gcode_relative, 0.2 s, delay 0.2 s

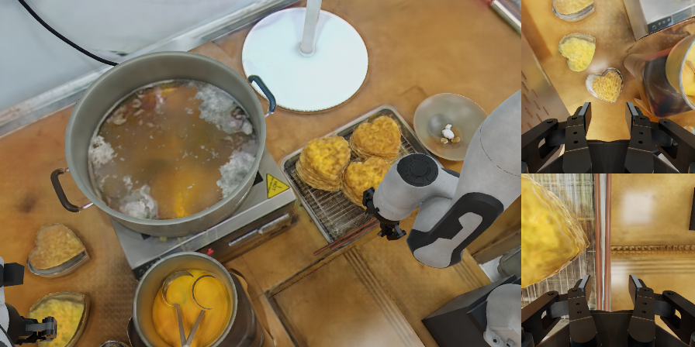R 338 -246 96, 0 0 -100, -100 1 0, 45. L 421 458 422, 0 0 -100, -39 -92 0, 40. Camera 196 171 1182, 34 -20 -92, -51 -86 0

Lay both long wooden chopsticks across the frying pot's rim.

T1 G91 G1 X1.4 Y7.1 Z-7.2 A0.0 B0.0 C0.0 S44.3
T2 G91 G1 X0.0 Y0.0 Z0.0 A0.0 B0.0 C0.0 S39.8
